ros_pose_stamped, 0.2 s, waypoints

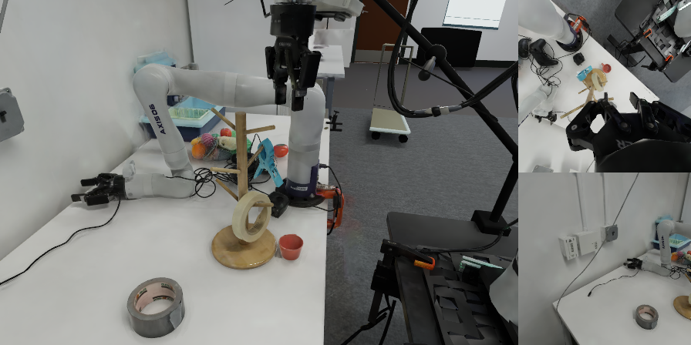R 447 -142 383, -1 6 -100, -64 77 5, 52. Camera 375 457 561, 18 -86 -48, -98 -21 0
pose: {position: {x: 0.4469, y: -0.1423, z: 0.3830}, orientation: {x: -0.339, y: 0.940, z: 0.030, w: 0.005}}
gripper: {position: 0.0523}

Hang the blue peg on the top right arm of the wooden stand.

pose: {position: {x: 0.4679, y: -0.1781, z: 0.3630}, orientation: {x: -0.411, y: 0.911, z: 0.040, w: 0.004}}
gripper: {position: 0.0526}
